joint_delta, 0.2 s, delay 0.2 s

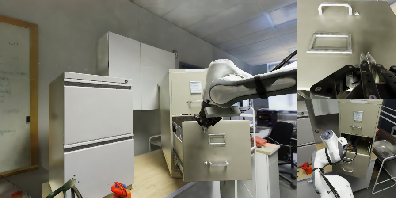R joints -7 -31 -1 -126 -17 121 31, 484 -122 395, 44 -29 -85, 55 83 0, 2. Camera 45 525 531, 82 -57 3, -57 -82 -2

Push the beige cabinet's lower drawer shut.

R479594485552470596497501
